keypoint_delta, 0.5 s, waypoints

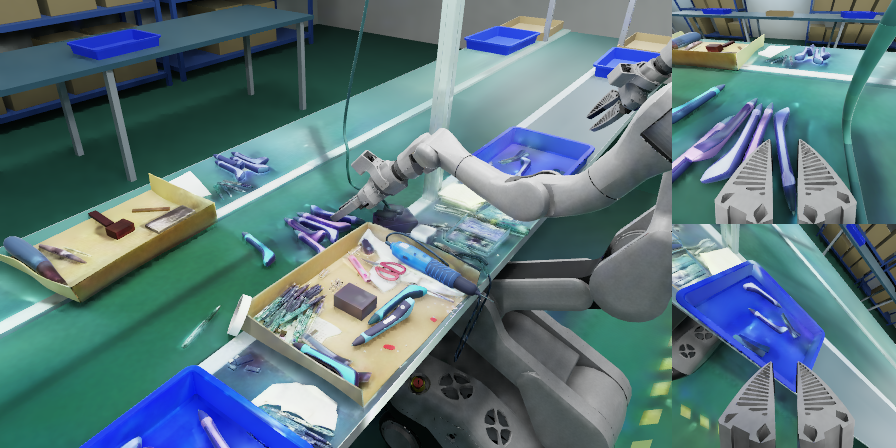R 789 597 1544, -36 82 45, 6 -46 88, 40. L 12 783 1306, -63 71 32, 45 0 89, 45. Camera 792, 0 53 85, 100 0 0

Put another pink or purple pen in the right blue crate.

R501501500498502495499498504 L495499499480499460520498540
